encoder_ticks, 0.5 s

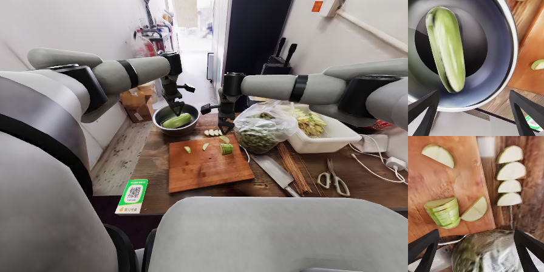R joints -72 24 -69 -96 1 66 -72, 510 -29 115, 0 0 -100, 100 -7 0, 89. L joints -73 33 -60 -75 -4 60 -81, 588 212 157, 0 0 -100, -88 -48 0, 89. Torso joints 499. Base. Camera 63 61 500, 70 1 -71, 1 -100 0
1230,2318,1260,954,2056,2795,1230,89,1221,2418,1367,1192,2007,2733,1128,89,499,0,0,2048

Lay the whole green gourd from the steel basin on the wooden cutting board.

1230,2318,1260,954,2056,2795,1230,89,1221,2418,1367,1192,2006,2733,1128,89,499,25,2,2048
